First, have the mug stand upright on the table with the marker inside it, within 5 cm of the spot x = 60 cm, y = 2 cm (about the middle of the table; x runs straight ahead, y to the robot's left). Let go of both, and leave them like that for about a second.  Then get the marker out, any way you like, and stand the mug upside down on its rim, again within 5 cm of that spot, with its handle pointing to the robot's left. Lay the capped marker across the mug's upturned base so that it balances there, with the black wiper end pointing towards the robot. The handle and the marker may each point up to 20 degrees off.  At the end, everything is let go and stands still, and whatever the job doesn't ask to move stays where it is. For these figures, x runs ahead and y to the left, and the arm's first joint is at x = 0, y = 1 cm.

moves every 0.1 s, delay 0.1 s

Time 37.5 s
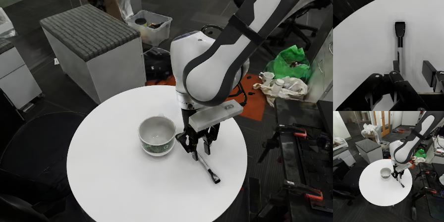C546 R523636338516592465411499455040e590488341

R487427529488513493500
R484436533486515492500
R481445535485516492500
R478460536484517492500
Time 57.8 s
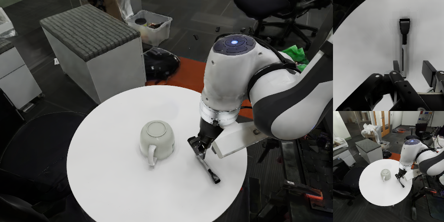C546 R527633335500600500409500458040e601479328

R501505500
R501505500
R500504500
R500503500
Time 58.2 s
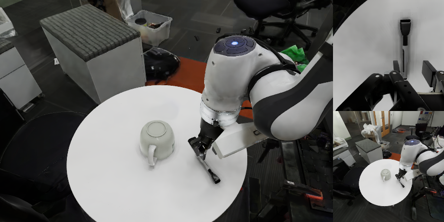C546 R528634335500600500409500458040e600479329

hold
hold
hold
hold
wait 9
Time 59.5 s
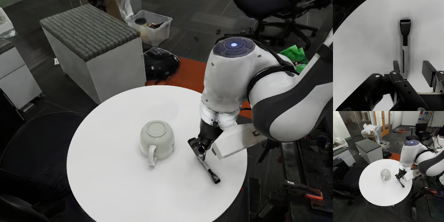C546 R528634335500600500409500458040e599480329

R500515500500498499500
R499530499500497499500
R498536499501496500500
R498538499501497500500
R497534500
R497525501
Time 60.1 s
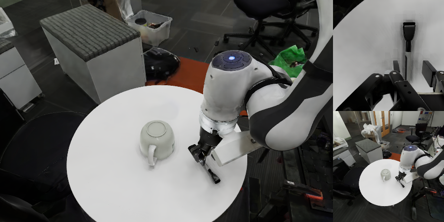C546 R528642335500600499410499457040e593483330

R496518502
R497510503
R497506503
R498503504
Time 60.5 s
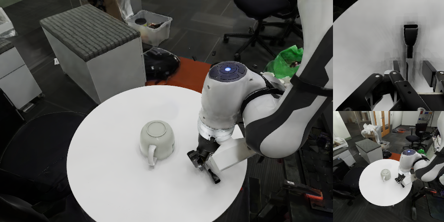C546 R528647334500600499410500457040e588487330

R499503504
R499503504
R499503504
R500503503
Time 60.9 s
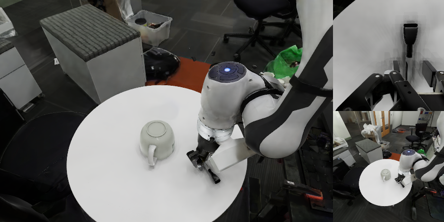C546 R527647334500600499410500456040e588487330

R500502501
R500501500500501500460
R499500499500501500460
R499500500500501500464
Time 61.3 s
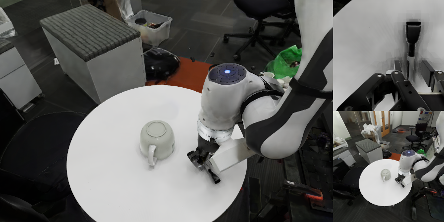C546 R527648335500600500411500454030e587487330

R500500500500501500474
R500500500500501500484
R501500500500500500491
R501485500500500500491
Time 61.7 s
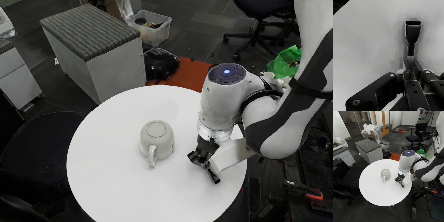C546 R527648335500600500411500455009e588487330

R501470500500500500491
R501450500
R503433499
R506427499
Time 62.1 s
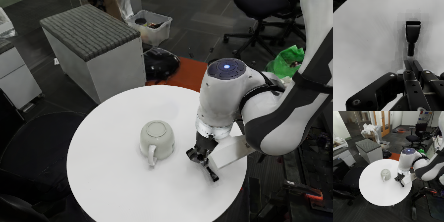C546 R525643336499600501411500455009e591485330

R509427497
R513448496
R516468495
R516485495
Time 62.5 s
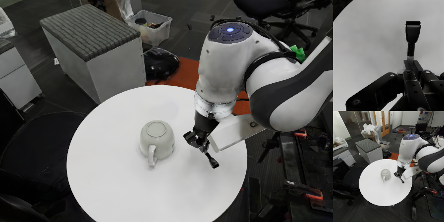C546 R523626336498600502411499455009e604477328

R515494495497500498491
R513496496497500498491
R511495496498500498491
R508494497
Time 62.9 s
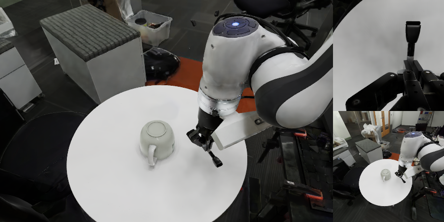C546 R525624336499600501410500456009e607476327

R506494498
R503495499
R502497500
hold
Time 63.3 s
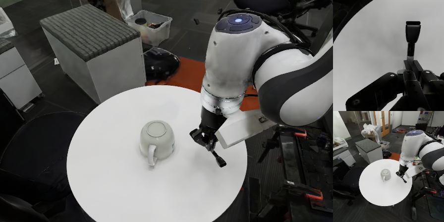C546 R527623335500600500410500455009e609475327

hold
R499502500
R498502500
R498502500
R498502500
R498502500
R498502500
R498502500
R490499504500495500491
R482496509500490500491
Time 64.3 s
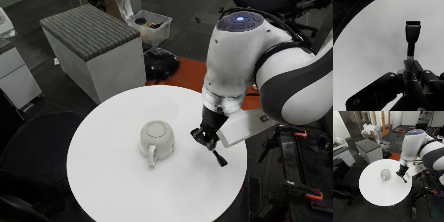C546 R528622335500600500411500455009e610475327

R471493514500484500491
R464492518500480499491
R459492521500477499491
R456494521500475499491
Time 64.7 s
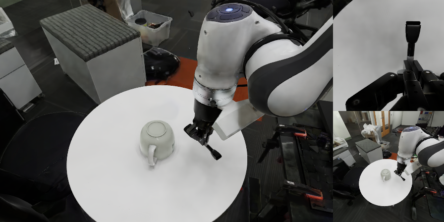C546 R521619338499600500419499442009e608476328

R455496522500474499491
R455498521500474499491
R455500521500474499491
R455501521500475498491
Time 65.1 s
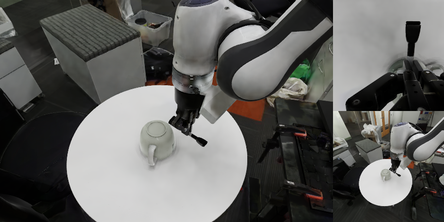C546 R510616345499600500436499423009e602478331

R454503522501474498491
R454504523501474499491
R465505518501481499491
R468508517501483499491
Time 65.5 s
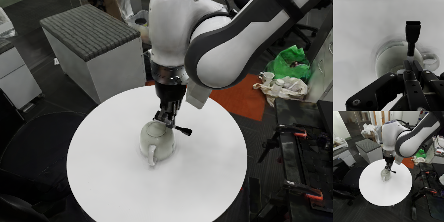C546 R499616350499600499457498410009e595482334

R471510515502484499491
R475510513502486499491
R478513512502488499491
R482514510502491499491
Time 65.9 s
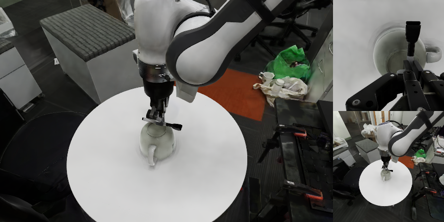C546 R492617353499600498470498405009e590486337

R485515510502492499491
R487514509502494499491
R489510507502495499491
R492509506502497500491
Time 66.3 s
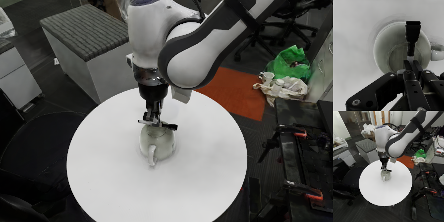C546 R489621355500600499476499403009e587489338

R493509505
R495508505
R495508505
R494508505
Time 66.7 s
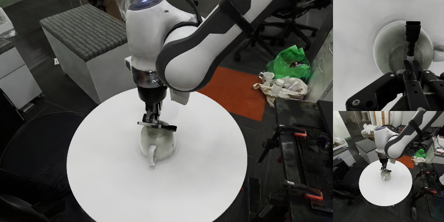C546 R489623355501600498477498403009e585490339

R493507505
R493507505
R493506505
R493505505
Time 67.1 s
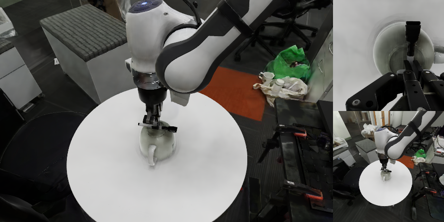C546 R489624355501600498477499403009e585491339

R492504505
R492504505
R493504504501499501531
R496503502501500500531
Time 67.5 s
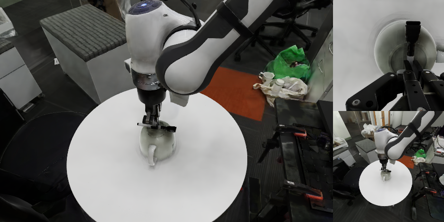C546 R488624356500600499479499402009e584491339

R497502501500500500530
R499500500500500500520
R500499500500501500510
hold
